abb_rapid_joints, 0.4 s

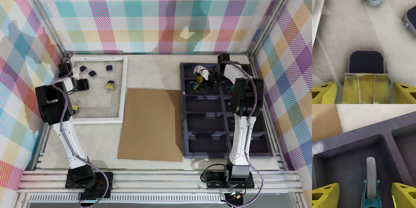R joints -1 134 103 -45 -41 -68, 494 -211 44, 19 64 -74, 95 -32 -3, 56. L joints 17 127 84 -13 5 6, 512 447 14, 55 9 -83, 16 -99 1, 60. Camera -167 10 960, 51 0 -86, 0 -100 -1
T_ROB_R: MoveAbsJ [-1.4,134.1,102.9,-45.4,-40.5,-67.6], vmax, fine, tool0;
T_ROB_R: g_MoveTo 55.8;
T_ROB_L: MoveAbsJ [17.1,126.7,83.5,-12.8,5.1,5.9], vmax, fine, tool0;
T_ROB_L: g_MoveTo 60.3;

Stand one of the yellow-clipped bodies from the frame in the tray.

T_ROB_R: MoveAbsJ [3.9,125.7,100.0,-41.2,-43.5,-75.7], vmax, fine, tool0;
T_ROB_R: g_MoveTo 56.4;
T_ROB_L: g_MoveTo 41.7;
